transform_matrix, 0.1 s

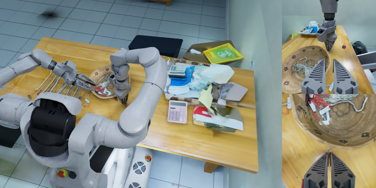R 454 -29 14, 0 0 -100, 89 -46 0, 9. L 436 158 146, 7 -79 -60, -100 -9 0, 31. Camera -274 -334 1150, 58 15 -80, 25 -97 -1
right matrix: 0.465 0.886 0.001 0.454 0.886 -0.465 0.003 -0.029 0.003 0.000 -1.000 0.014; gripper: 0.009
left matrix: 0.051 -0.996 0.070 0.436 -0.600 -0.087 -0.795 0.158 0.798 -0.002 -0.603 0.146; gripper: 0.031

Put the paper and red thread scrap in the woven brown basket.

right matrix: 0.464 0.886 0.001 0.454 0.886 -0.464 0.003 -0.029 0.003 0.000 -1.000 0.019; gripper: 0.006
left matrix: 0.050 -0.996 0.071 0.436 -0.600 -0.087 -0.795 0.158 0.799 -0.003 -0.602 0.146; gripper: 0.033
